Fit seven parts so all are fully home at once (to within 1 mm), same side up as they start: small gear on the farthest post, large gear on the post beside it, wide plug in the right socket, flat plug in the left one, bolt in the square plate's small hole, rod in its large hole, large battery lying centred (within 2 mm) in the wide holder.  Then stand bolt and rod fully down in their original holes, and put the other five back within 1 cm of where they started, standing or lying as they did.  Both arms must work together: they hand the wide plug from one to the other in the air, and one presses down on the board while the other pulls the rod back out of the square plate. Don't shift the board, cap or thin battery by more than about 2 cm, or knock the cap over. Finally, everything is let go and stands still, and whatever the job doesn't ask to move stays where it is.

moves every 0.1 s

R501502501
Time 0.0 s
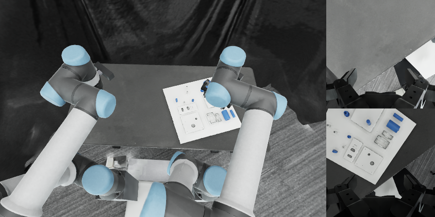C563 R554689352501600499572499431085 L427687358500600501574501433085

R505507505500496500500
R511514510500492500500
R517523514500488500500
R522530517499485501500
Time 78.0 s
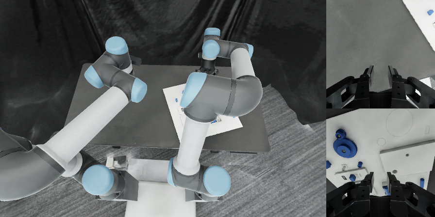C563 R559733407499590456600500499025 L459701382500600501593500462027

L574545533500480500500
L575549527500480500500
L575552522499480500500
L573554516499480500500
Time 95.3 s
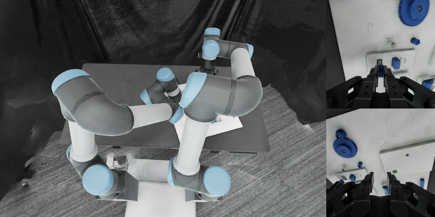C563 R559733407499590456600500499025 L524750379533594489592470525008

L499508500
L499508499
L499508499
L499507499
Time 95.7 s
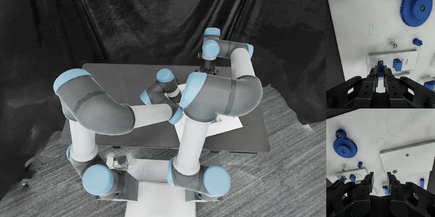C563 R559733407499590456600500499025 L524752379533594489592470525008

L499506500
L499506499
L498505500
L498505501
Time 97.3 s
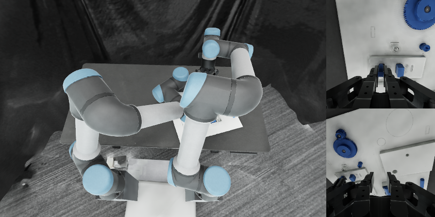C563 R559733407499590456600500499025 L525753380507599491597495525008

L501506498500500505491
L500507498500500504491
L500507498500500503491
L499507498
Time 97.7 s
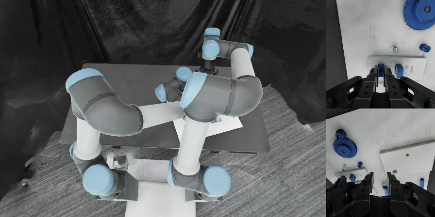C563 R559733407499590456600500499025 L525753380504600491597498525008

L499507498
L499507498
L499508498
L498508498
L498509498
L498508498
L498508498
L498508497
L498508498
L498508498
L499509499
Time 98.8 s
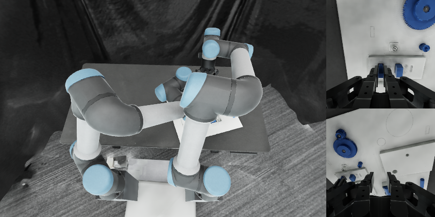C563 R559733407499590456600500499025 L525753380504600491597498525008

L500500500500500500491
L500500500
L500489500
L500492500
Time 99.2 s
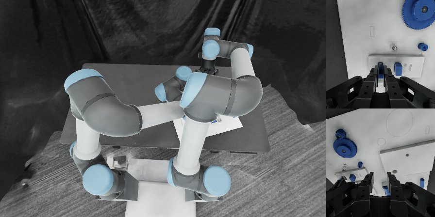C563 R559733407499590456600500499025 L525751380504600491597498525008

L499497500
hold
hold
L500501499500500498491
L499501499498500491491
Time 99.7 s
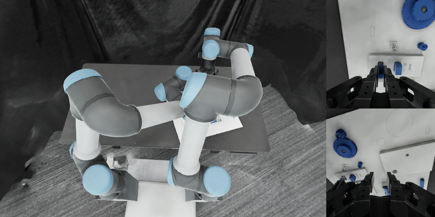C563 R559733407499590456600500499025 L525751380506599491597496525008

L498501499497500484491
L497498499497500479491
L496495498498500480491
L497494499499501485491
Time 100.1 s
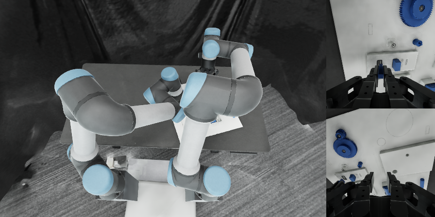C563 R559733407499590456600500499025 L524750379527596489594477525008

L498496500499501493491
hold
hold
hold
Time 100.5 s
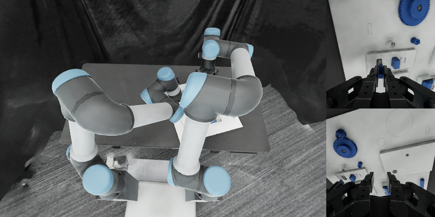C563 R559733407499590456600500499025 L524750379532594488593471525008

hold
R500501500
R500501499501498502500
R500502498503496505500
R501503496505493509500
R501503495508491511500
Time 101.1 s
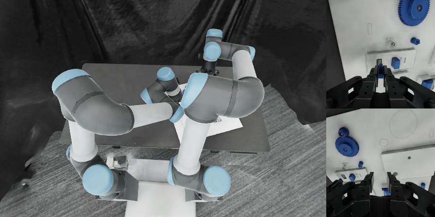C563 R560735407495591460600508505025 L524749379532594488592471525008

R501502494510488513500
R501502494512486514500
R501501494513484515500
R501501494515482515500
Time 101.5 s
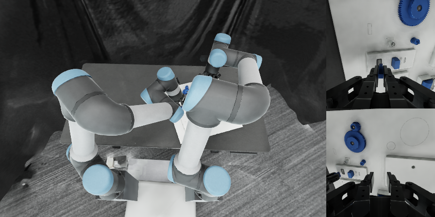C563 R560736404484594471594524525025 L524749379532594488592471525008

R501500494518481514500
R501500494520480513500
R501499494521480511500
R500498494521479510500
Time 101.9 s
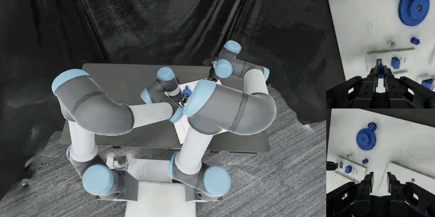C563 R560736403474595486581530550025 L524749379532594488592471525008

R500497494521480508500
R499496494521480507500
R499495494521481505500
R499494495520482503500
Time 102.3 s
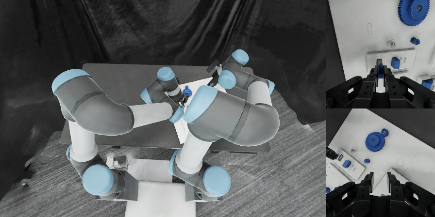C563 R560735400464593505560519578025 L524749379532594488592471525008

R499494495519484501500
R499495496516487500500
R499496496514489500500
R500496498510492500500
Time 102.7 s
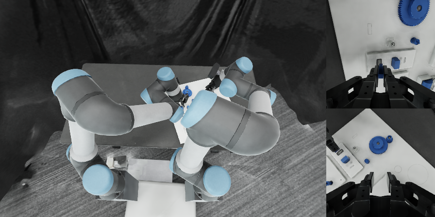C563 R560734399461591517546503589025 L524749379532594488592471525008

R500497498506495500500
R500498500503498500500
hold
hold
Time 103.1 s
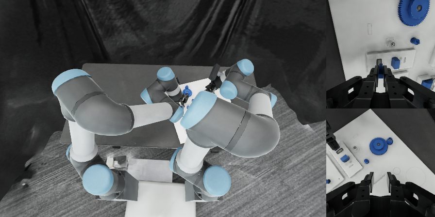C563 R560734399460590519544500590025 L524749379532594488592471525008

hold
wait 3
L498501500499500501491
L493503501497500506491
L487505501494501512491
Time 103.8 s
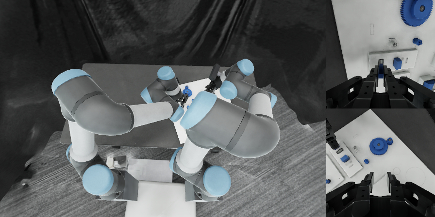C563 R560733399460590519543500590025 L522750379529595486594475525008

L481505501492501516491
L478504500490502517491
L479502499491501516491
L485501498494501511491
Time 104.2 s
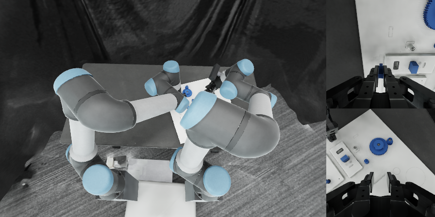C563 R560733399460590519543500590025 L516750379512596475597495525008

L492502499497500506491
L497503499
L499503500
L499503499
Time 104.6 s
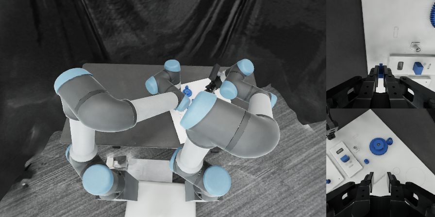C563 R560733399460590519543500590025 L514750379507596473597500525008

L500503499
L500503499
L500502500
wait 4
L500504499
L500507499
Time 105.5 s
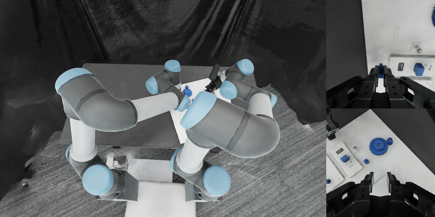C563 R560733399460590519543500590025 L514751379507596472597500525008

L500510499
L500510500
L500508500
L500505499
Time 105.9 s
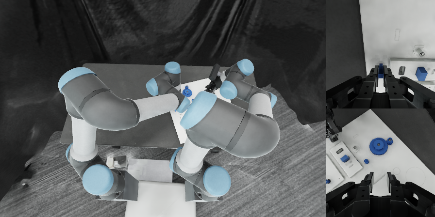C563 R560733399460590519543500590025 L514754379507596472597500525008

L500503499
L499503499
L500503500
L500502500
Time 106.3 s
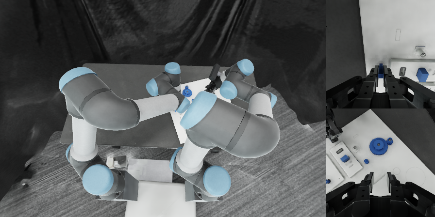C563 R560733399460590519543500590025 L514755379507596472597500525008

hold
hold
hold
L500500500500500499514
L499500500500500499514
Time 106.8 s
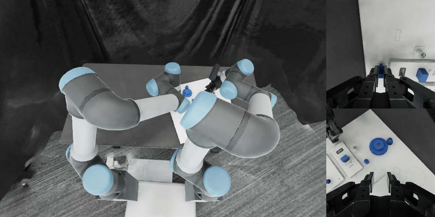C563 R560733399460590519543500590025 L514755379507596472597500525013

L499500500500500500514
L500499500500500500505
L500496500
L500493500
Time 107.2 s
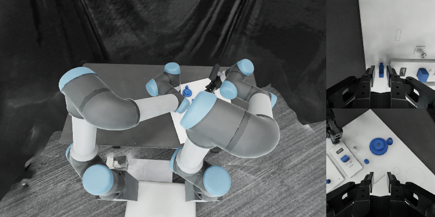C563 R560733399460590519543500590025 L514755378507596472597500525022

L500488500500500500505
L500484500500500500505
L501487501
L501489501
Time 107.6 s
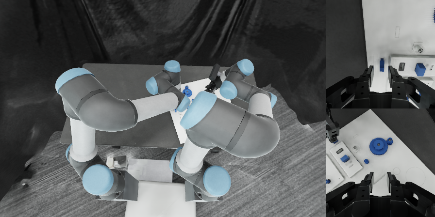C563 R560733399460590519543500590025 L514751378507596472597500525027

L501491501
L500492500
L500495500
L501497501
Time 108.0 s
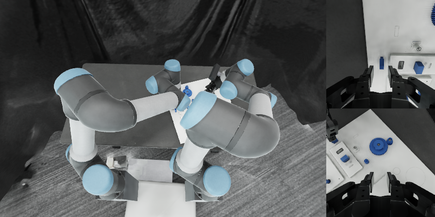C563 R560733399460590519543500590025 L514749378507596472597500525027

L501497501
L500497500
hold
hold
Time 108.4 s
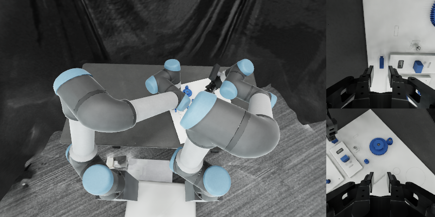C563 R560733399460590519543500590025 L514749378507596472597500525027

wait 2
L500501499505501502500
L501502498516501505500
L501501498526500506500
L502498499525499504500
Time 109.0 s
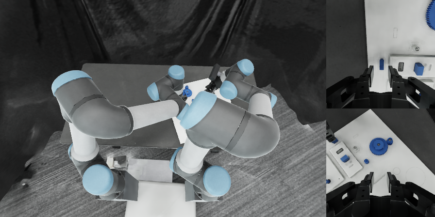C563 R560733399460590519543500590025 L514749378501600492597501525027

L501498500514500502500
L501499500504500500500
hold
hold
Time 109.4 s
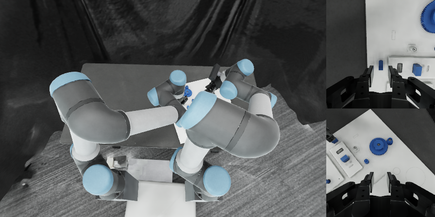C563 R560733399460590519543500590025 L514749378500600500597500525027

hold
hold
L500505499
L500509499
L500511499
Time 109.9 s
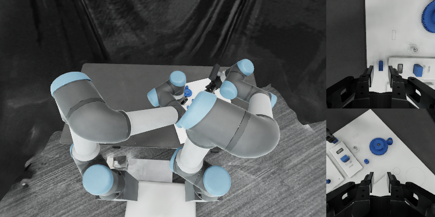C563 R560733399460590519543500590025 L515750378500600500597499525027

L500511500
L500511500
L500512500
L499510499
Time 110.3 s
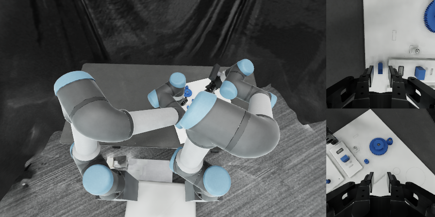C563 R560733399460590519543500590025 L515753378501600500597499525027

L499507499
L499504499
L500503500
L500503500
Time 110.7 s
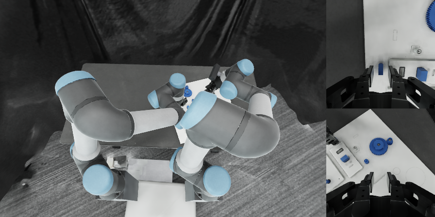C563 R560733399460590519543500590025 L515754378500600500597500525027

L500502500
hold
hold
hold
L500500500500500500473
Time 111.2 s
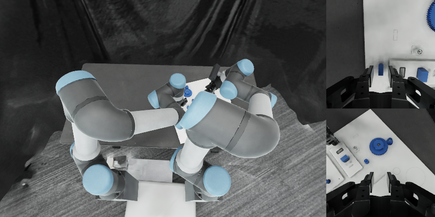C563 R560733399460590519543500590025 L515754378500600500597500525027

L500500500500500500473
L500500500500500500474
L500500500500500500490
L500497500500500500491
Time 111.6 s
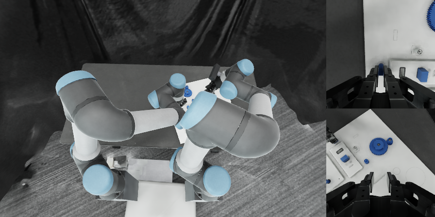C563 R560733399460590519543500590025 L514754378500600500597500525008

L500494500500500500491
L500488500500500500491
L500484500
L501487500
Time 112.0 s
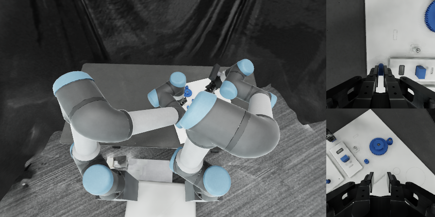C563 R560733399460590519543500590025 L514752378500600500597500525008

L501489500
L501489501
L501490501
L501494501
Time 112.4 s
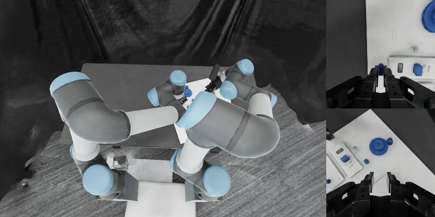C563 R560733399460590519543500590025 L514749378500600500597500525008

L501497500
L500497500
L500497500
hold
